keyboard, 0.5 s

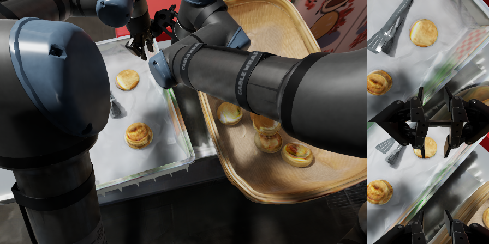R -26 664 537, -20 97 11, 50 1 86, 38. L -128 670 599, 8 100 -5, 51 0 86, 39. Camera 894, -1 89 45, 100 1 0

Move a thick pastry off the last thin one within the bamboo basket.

R> d27 r4 s9 q2 l1 L> d26 r5 s13 k1 q2 l1 x1
